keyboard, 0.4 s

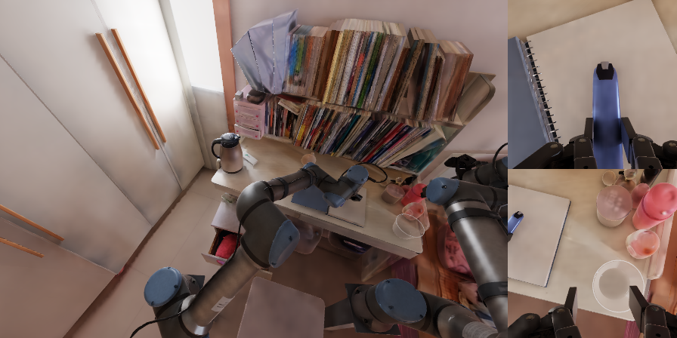R 693 639 426, 5 94 34, 99 0 -14, 50. L 488 869 580, 26 93 28, 74 0 -68, 27. Camera 941, 0 75 67, 100 0 0

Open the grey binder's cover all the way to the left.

L> d10 f21 w1 x27
